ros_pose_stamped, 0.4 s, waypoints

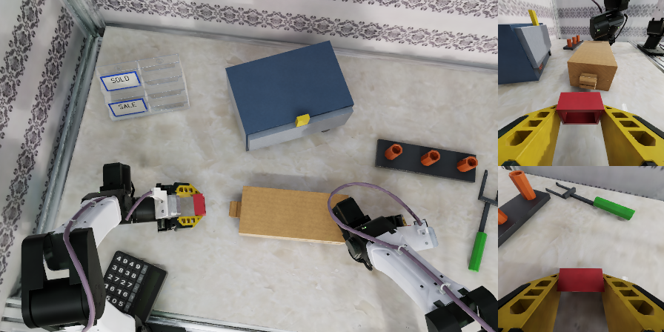R 296 -267 24, 26 -72 -65, -94 -34 0, 46. L 301 218 58, 23 -94 -26, -97 -24 0, 46. Camera 188 83 946, 24 3 -97, 13 -99 0
right_pose: {position: {x: 0.2960, y: -0.2670, z: 0.0243}, orientation: {x: 0.743, y: -0.521, z: 0.346, w: 0.240}}
right_gripper: {position: 0.0455}
left_pose: {position: {x: 0.3013, y: 0.2180, z: 0.0579}, orientation: {x: 0.626, y: -0.490, z: 0.478, w: 0.373}}
left_gripper: {position: 0.0456}

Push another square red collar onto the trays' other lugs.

right_pose: {position: {x: 0.2983, y: -0.2634, z: 0.0717}, orientation: {x: 0.761, y: -0.499, z: 0.377, w: 0.175}}
right_gripper: {position: 0.0000}
left_pose: {position: {x: 0.3058, y: 0.1838, z: 0.0418}, orientation: {x: 0.605, y: -0.519, z: 0.445, w: 0.409}}
left_gripper: {position: 0.0000}
